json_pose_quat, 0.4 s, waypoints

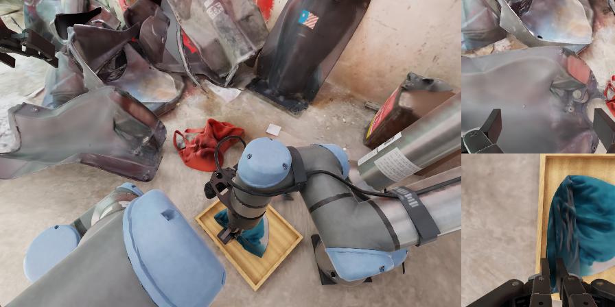R 48 -34 151, -10 12 -99, 67 -72 -16, 9. L 366 405 425, 46 0 -89, -2 -100 0, 87. Camera -109 0 755, 55 -5 -83, -5 -100 2
{"right": {"position": [0.048, -0.034, 0.151], "rotation": [0.075, -0.928, -0.364, 0.024], "gripper": 0.009}, "left": {"position": [0.366, 0.405, 0.425], "rotation": [0.000, 0.972, -0.008, 0.235], "gripper": 0.087}}

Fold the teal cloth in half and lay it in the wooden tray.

{"right": {"position": [0.037, -0.022, 0.151], "rotation": [0.083, -0.928, -0.363, 0.028], "gripper": 0.000}}
